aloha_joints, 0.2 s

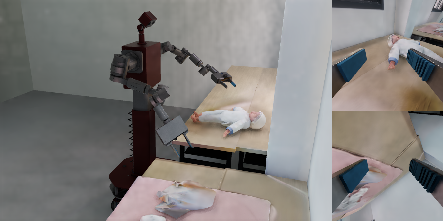R joints 164 -91 -9 -79 141 -81 -24, 470 -617 134, 59 -7 -80, 65 63 42, 74. L joints -111 -23 147 -87 -7 -24 -50, 539 396 212, 71 -62 -33, -66 -75 0, 74. Torso joints 143. Base. Camera 873 -2040 888, -31 89 -34, 94 33 0
[-1.934, -0.396, 2.562, -1.521, -0.120, -0.417, -0.868, 1.00, 2.871, -1.596, -0.157, -1.372, 2.460, -1.419, -0.414, 1.00, 0.143, 0.000, 0.000, 0.000]

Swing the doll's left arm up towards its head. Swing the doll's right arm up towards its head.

[-1.934, -0.396, 2.562, -1.521, -0.120, -0.417, -0.868, 1.00, 2.867, -1.626, -0.067, -1.309, 2.490, -1.417, -0.263, 1.00, 0.143, 0.000, 0.000, 0.000]
